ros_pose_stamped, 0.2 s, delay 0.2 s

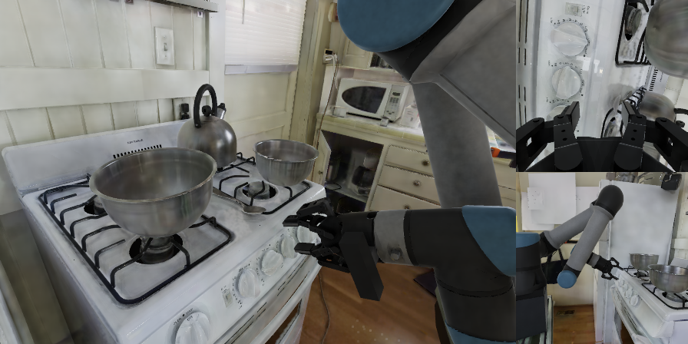R 462 -15 37, 84 -27 -47, 49 1 87, 50. Camera 406 381 340, 31 -86 -41, -93 -37 6
pose: {position: {x: 0.4624, y: -0.0145, z: 0.0374}, orientation: {x: 0.650, y: 0.558, z: 0.269, w: 0.439}}
gripper: {position: 0.0499}

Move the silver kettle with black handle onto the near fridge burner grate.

pose: {position: {x: 0.4667, y: -0.0189, z: 0.0652}, orientation: {x: 0.662, y: 0.556, z: 0.271, w: 0.424}}
